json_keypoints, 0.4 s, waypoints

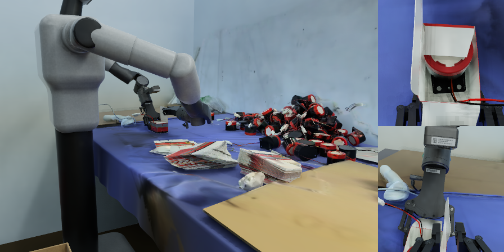R 420 120 112, -2 100 0, 99 2 16, 17. L 396 194 21, 1 -71 -71, -100 -1 0, 58. Camera -222 -1248 314, 48 86 -18, 87 -48 0
{"right": {"points": [422.4, -0.4, 112.6, 401.5, 119.1, 109.0, 437.5, 120.0, 115.0]}, "left": {"points": [394.8, 278.4, 105.7, 356.9, 193.1, 20.9, 434.4, 194.0, 20.8]}}

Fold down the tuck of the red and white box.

{"right": {"points": [423.0, 0.8, 113.4, 402.2, 120.3, 110.0, 438.0, 121.2, 117.1]}, "left": {"points": [394.4, 278.4, 105.7, 360.0, 193.1, 20.8, 431.3, 194.1, 20.8]}}
